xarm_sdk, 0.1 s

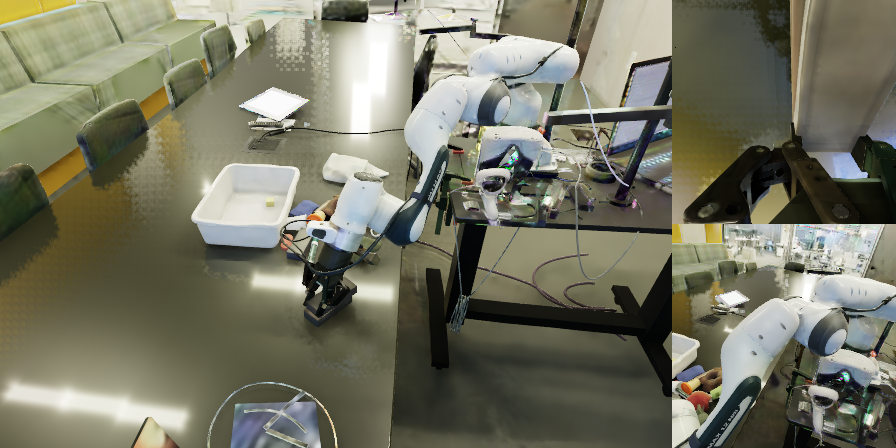R 549 685 45, 32 40 -86, -78 63 0, 42. Camera 386 1437 833, 12 -81 -58, -99 -14 0
arm.set_servo_cartesian([548.6, 684.7, 44.7, 179.8, 30.7, -129.1])
arm.set_gripper_position(412)

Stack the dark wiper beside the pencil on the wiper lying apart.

arm.set_servo_cartesian([549.1, 684.7, 44.7, 179.8, 30.8, -129.2])
arm.set_gripper_position(24)
